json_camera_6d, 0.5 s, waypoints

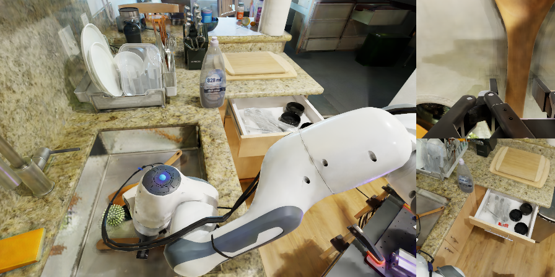R -190 310 607, -30 68 66, -2 69 -72, 46. Camera 504, 2 -73 -68
{"arm": {"position": [-0.190, 0.310, 0.607], "rotation": [0.953, 0.231, 0.198, -0.018, 0.692, -0.721], "gripper": 0.046}}

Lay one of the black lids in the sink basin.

{"arm": {"position": [-0.150, 0.177, 0.493], "rotation": [0.960, 0.213, 0.183, -0.015, 0.687, -0.726], "gripper": 0.046}}
